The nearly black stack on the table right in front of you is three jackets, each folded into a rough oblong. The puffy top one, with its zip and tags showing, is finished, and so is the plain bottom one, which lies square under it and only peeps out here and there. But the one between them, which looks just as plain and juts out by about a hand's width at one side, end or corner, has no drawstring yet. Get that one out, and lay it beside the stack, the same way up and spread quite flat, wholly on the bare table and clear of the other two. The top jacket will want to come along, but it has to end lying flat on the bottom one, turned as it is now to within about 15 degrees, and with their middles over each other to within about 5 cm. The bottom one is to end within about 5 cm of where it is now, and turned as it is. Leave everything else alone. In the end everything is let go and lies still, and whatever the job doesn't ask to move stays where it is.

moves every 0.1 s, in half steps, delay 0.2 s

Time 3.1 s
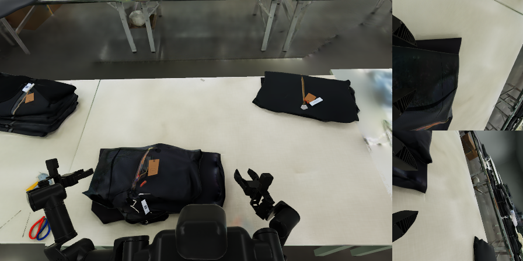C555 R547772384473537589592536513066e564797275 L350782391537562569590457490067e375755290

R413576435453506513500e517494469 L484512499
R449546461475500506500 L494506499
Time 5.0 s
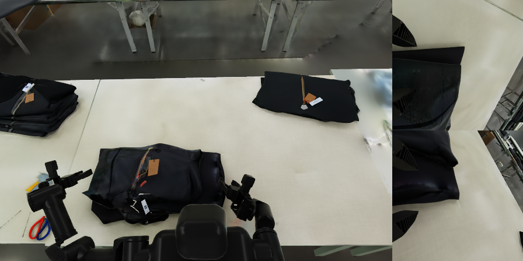C555 R532792380475557578589545496066e568795268 L348792395537562569589455492067e377756292

R492534513e536492498 L509526517
R493522507e549490501 L508518511
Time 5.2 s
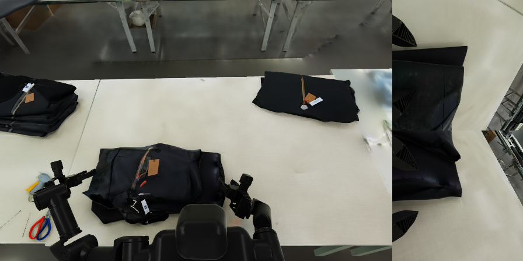C555 R531797383475557578589545496066e571795268 L350796397537562569589455492067e378758294

R496514501500498498460 L505508505500500498460
R496506499500498500460 L503502504500500498460
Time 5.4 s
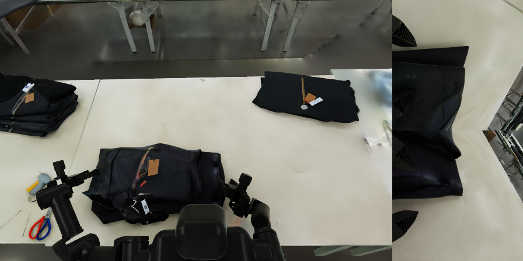C555 R530800384475557578589545496062e575794268 L350798398537562569589455492063e379759295

R498502498500498500460 L502500502500500500460
R500502498500500500460 L502500502500500500460
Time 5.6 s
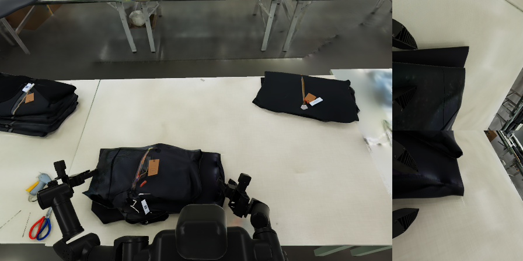C555 R530800384474557578589545496040e576794268 L350798399538562569589454492041e379759295

R500502498500500500472 L502500500500500500471
R498502498498500500485 L502500500500500500485
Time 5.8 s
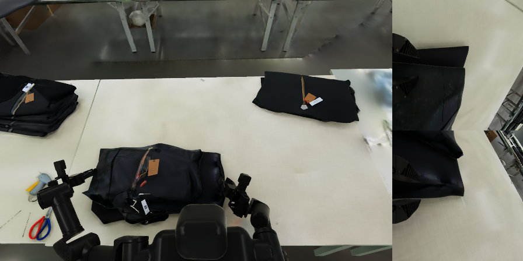C555 R530800384474557578589545496015e576794268 L350798399537562569589455492016e379759295

R500502498498500500491 L502500500500500500491
R500500500500500500491 L500500500500500500491
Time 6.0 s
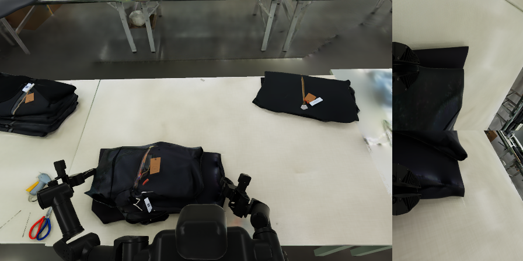C555 R530800384474557578589545496010e576794268 L351798399538562569589455492010e379759295

R500500500500500500491 L500500500500500500491
hold
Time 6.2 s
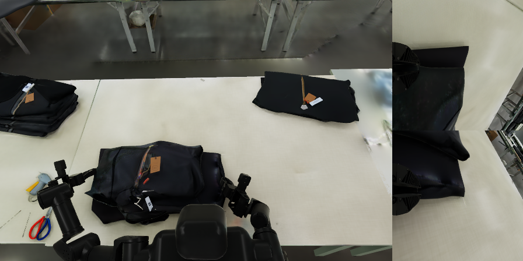C555 R530800384474557578589545496010e576794268 L351798399538562569589455492010e379759295

hold
hold
